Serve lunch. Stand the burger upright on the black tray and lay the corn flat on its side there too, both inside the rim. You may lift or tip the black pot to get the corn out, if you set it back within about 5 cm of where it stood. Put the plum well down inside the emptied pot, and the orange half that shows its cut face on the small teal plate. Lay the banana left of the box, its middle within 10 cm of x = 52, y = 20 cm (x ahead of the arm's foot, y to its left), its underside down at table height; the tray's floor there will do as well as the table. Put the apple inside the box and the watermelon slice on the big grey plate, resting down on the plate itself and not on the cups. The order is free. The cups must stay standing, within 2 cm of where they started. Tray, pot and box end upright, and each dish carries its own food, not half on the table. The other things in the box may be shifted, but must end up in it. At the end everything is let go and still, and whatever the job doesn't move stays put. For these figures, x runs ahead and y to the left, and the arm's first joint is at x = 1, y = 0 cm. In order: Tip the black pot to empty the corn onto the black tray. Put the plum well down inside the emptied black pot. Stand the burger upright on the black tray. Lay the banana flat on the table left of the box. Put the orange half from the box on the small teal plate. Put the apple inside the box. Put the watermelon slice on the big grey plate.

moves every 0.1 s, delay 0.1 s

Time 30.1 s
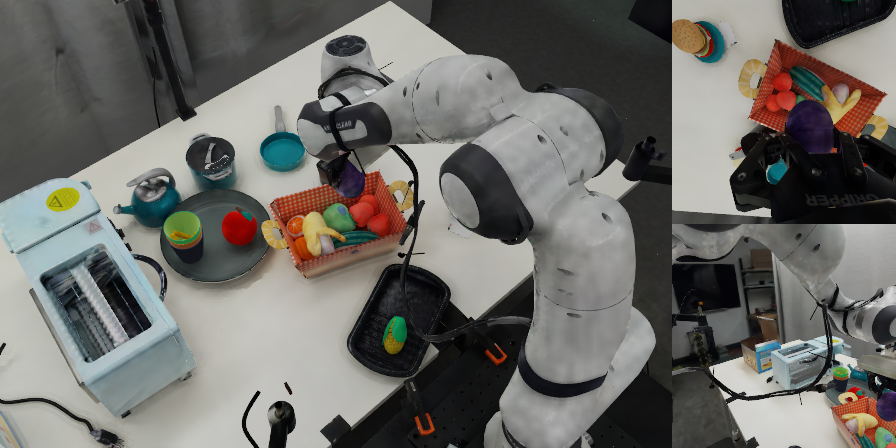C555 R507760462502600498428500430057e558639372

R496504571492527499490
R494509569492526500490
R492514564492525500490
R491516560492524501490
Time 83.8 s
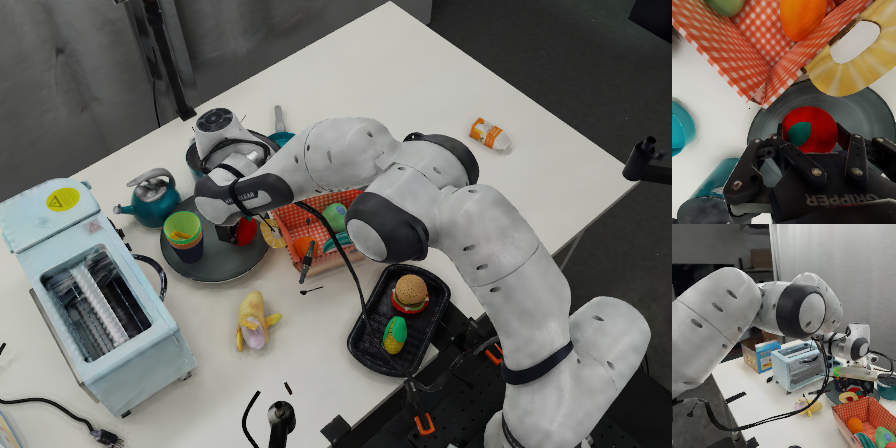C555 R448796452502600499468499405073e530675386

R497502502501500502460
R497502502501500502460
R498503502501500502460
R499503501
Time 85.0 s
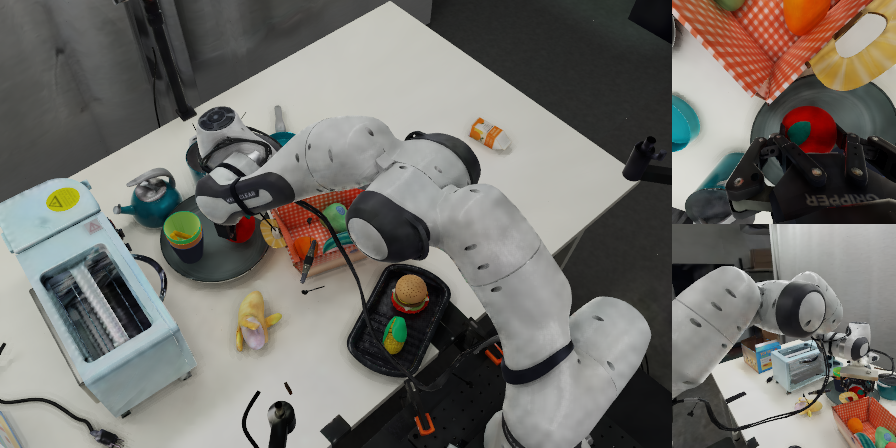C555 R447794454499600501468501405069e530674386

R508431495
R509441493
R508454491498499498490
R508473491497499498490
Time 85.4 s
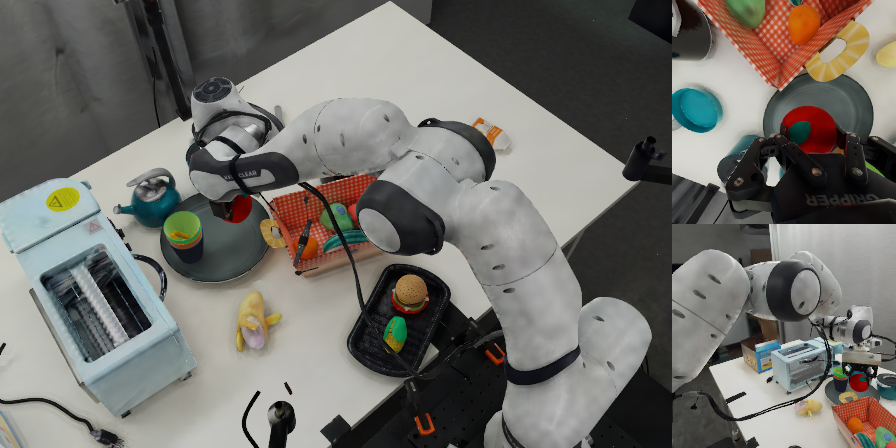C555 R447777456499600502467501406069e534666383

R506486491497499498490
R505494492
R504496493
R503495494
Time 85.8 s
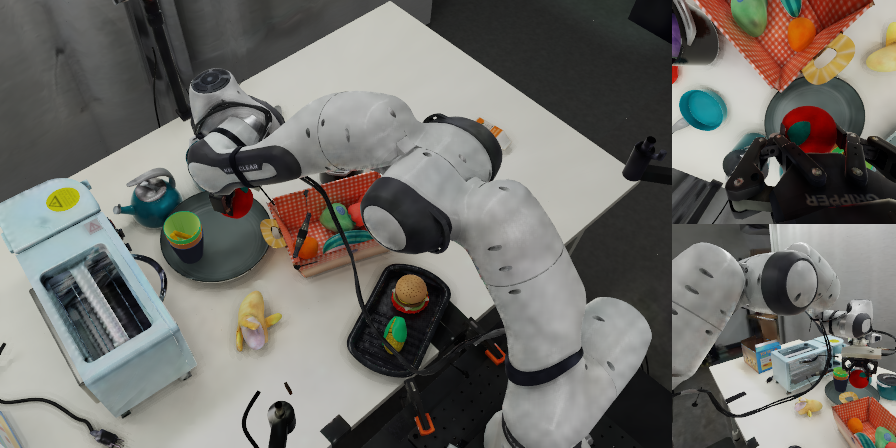C555 R448773455500600501467501406069e535663382

R502494495
R501493496
R500494497
R500495499
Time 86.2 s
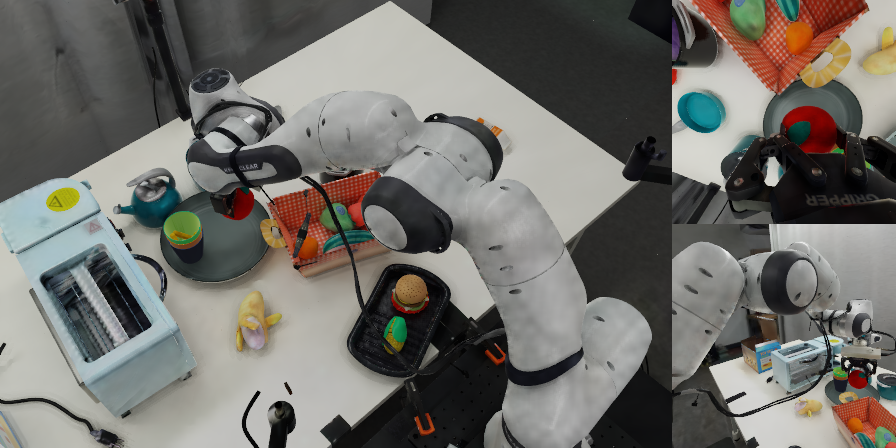C555 R449772454501600500467500405069e535663382

R500498500
hold
hold
R499502500
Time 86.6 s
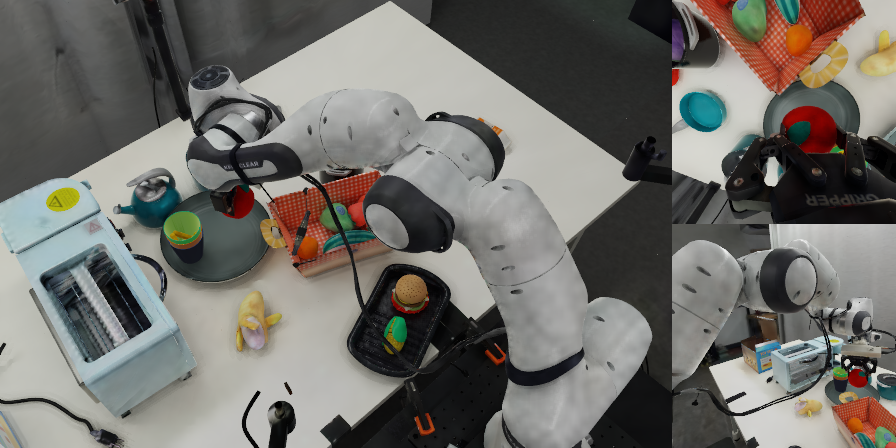C555 R449771454501600500468500405069e535662382

R498502499
R498502499
R498502499
R498502499
R499502500
R499502500
R499502500
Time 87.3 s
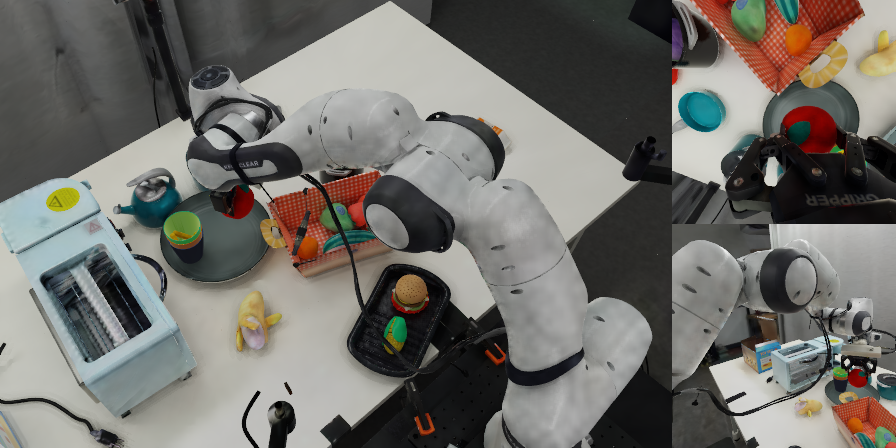C555 R449771454501600499468500405069e535662382

hold
hold
hold
hold
hold
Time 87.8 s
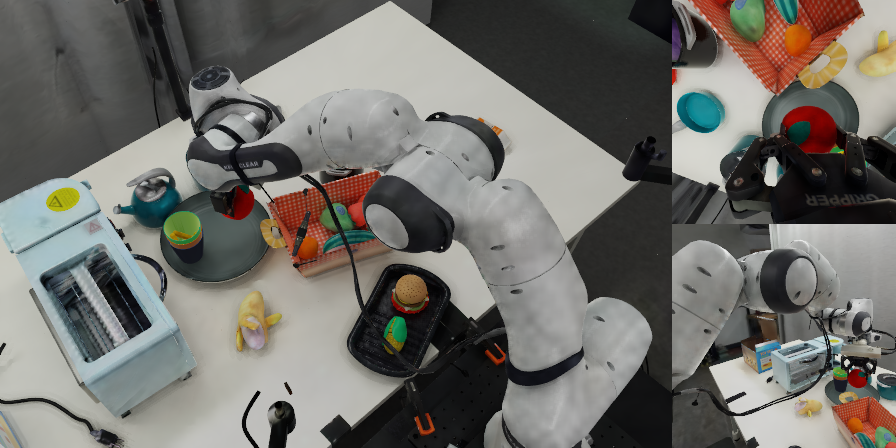C555 R449772453501600499468499405069e535662382

hold
R502495501501507500490
R505490501501514500490
R516486501501527500490
R527482501501537500490
R540482499501543500490
R549484496502546499490
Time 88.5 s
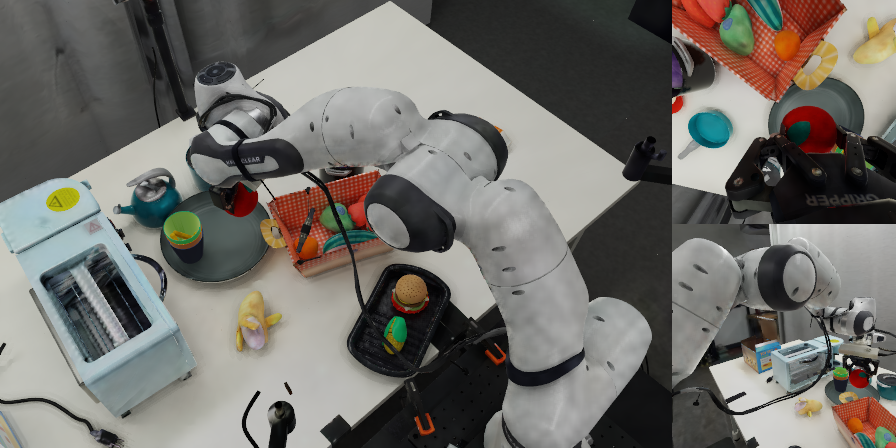C555 R452770455500600498446498416069e536660381

R555488493502547499490
R557491490501548499490
R555494489501548499490
R554497488501548500490
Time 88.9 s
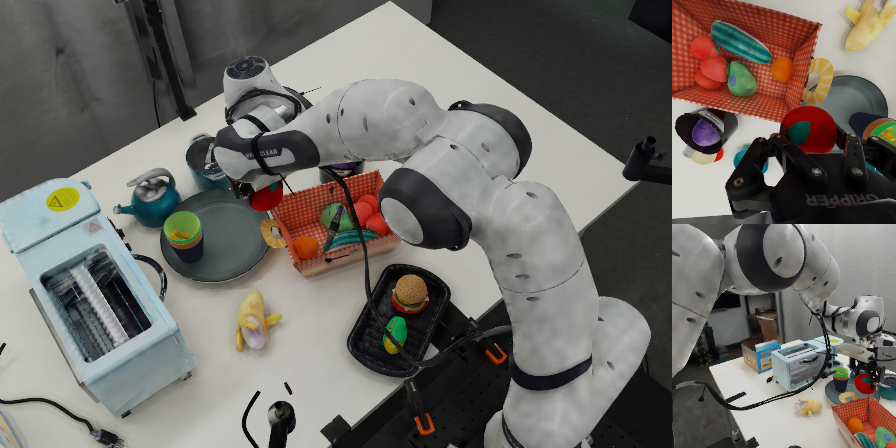C555 R466769456500600499415499448069e541653378

R548502489501548500490
R543506488501548500490
R529515492501541500490
R516522495502535500490
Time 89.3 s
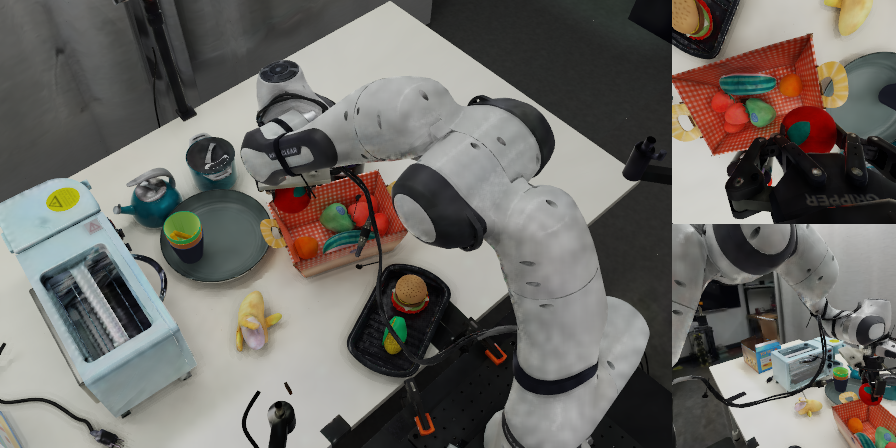C555 R479771456500600498400500492069e545648375

R506526496502523500490
R501529497501513500490
R499532499501507500490
R499533501501504500490
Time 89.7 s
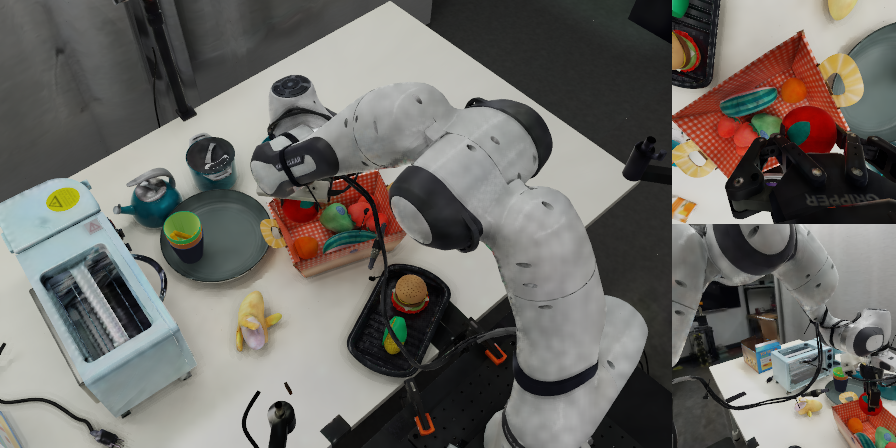C555 R483778454500600499401500513069e543649375

R498533501501503500490
R498532501
R496528501
R495524502
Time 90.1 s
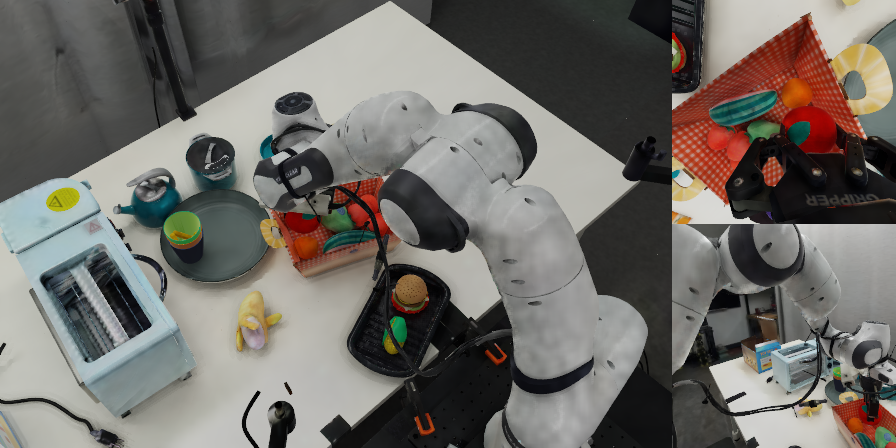C555 R483788454500600499401501515069e541653378

R496513499
R498503497
R498497498501501500516
R497495498501501500516
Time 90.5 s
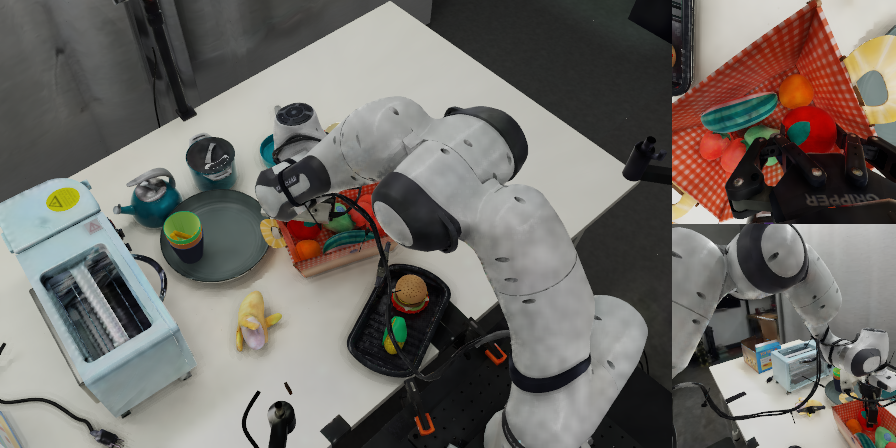C555 R484793454501600499401501515069e539655379

R497495498501501500516
R497495498501501500511
R498495498
R498495498
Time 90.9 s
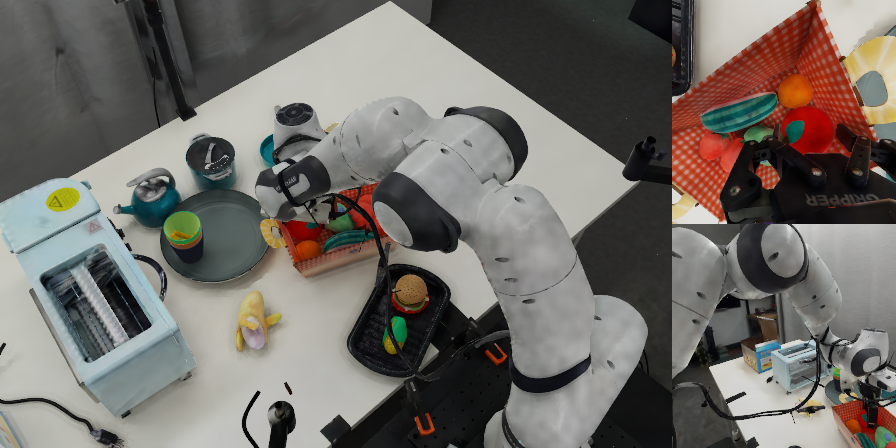C555 R484793454501600499401501515085e539655379

R498495498
R499496498
R501497499
R502498499
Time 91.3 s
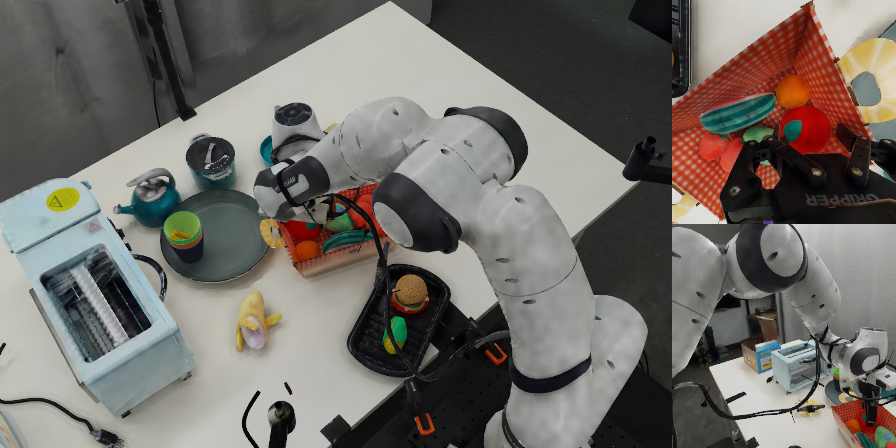C555 R483792454500600500401500516085e539655379

R503499499
R503500499
R503501499
R502501500
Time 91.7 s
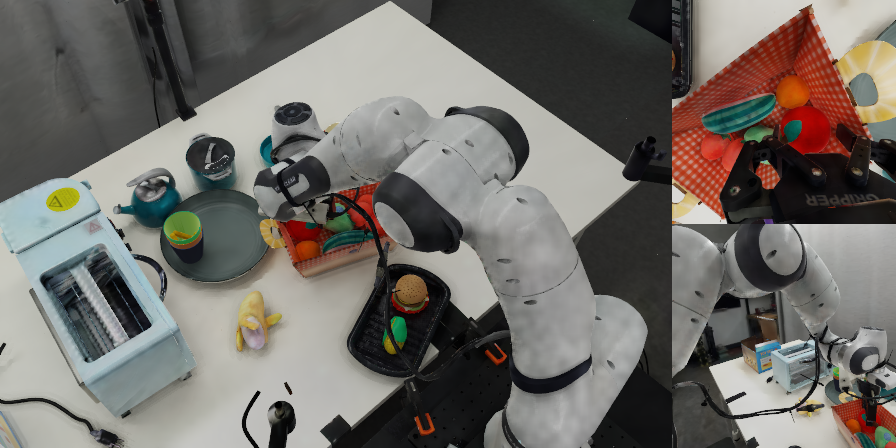C555 R483792453500600500401500517085e539655378

hold
hold
hold
hold
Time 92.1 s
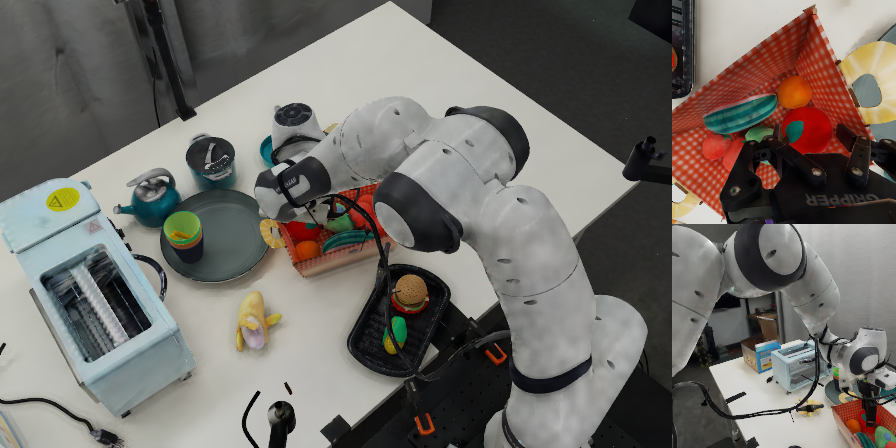C555 R483792453501600500401501516085e539654378

R500490501
R500480501
R500462500
R502447499
R504445496499496500500
R505448495499492500500
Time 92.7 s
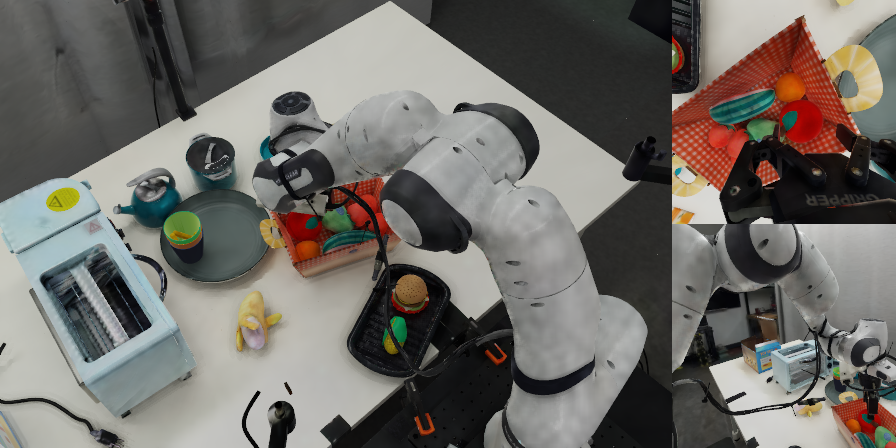C555 R482783455500600501401499516085e542651376

R508462493498478502500
R510474492498466503500
R514485492497457504500
R517491492497454504500
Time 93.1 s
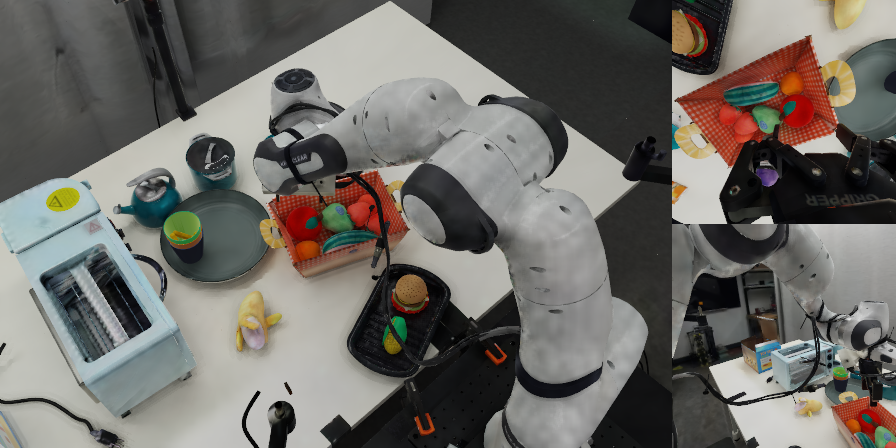C555 R483770454497600502400497496085e548644372

R519494492496452505500
R520495491496452505500
R520497490495452506469
R520498489493452506469
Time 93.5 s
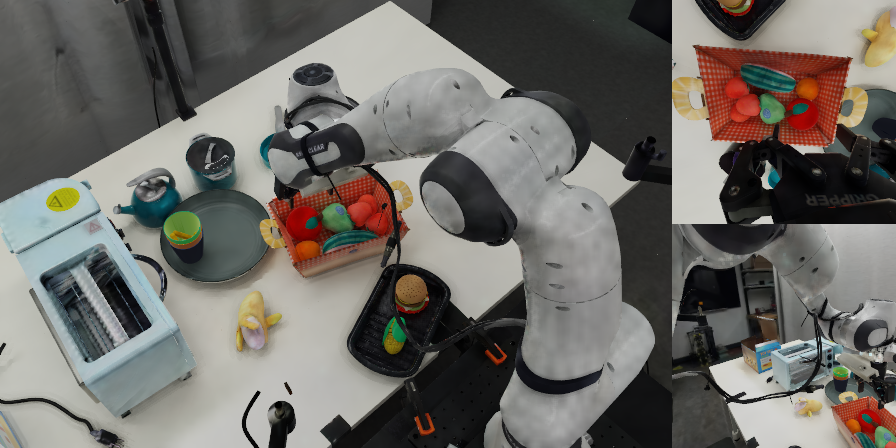C555 R489769453495600498413495451084e553641373

R519500488492452506471
R518502489492452506480
R516505490492452506490
R514507490491452505500
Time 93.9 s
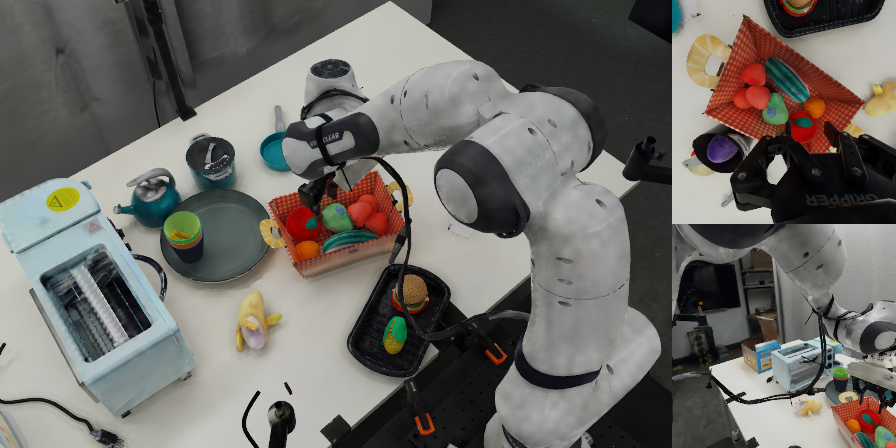C555 R496770450496599490446490417054e557640375

R512510491491453505500
R511512494491453504500
R509514498493459503500
R506514502494465502500
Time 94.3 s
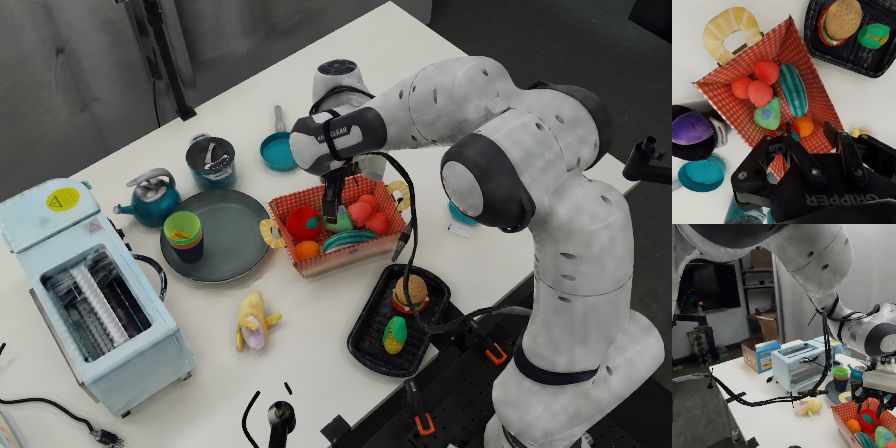C555 R502772446500598482488482402054e559641376

R500511506495477502500
R496507508496487502500
R494504509497493502500
R495502509497496501500
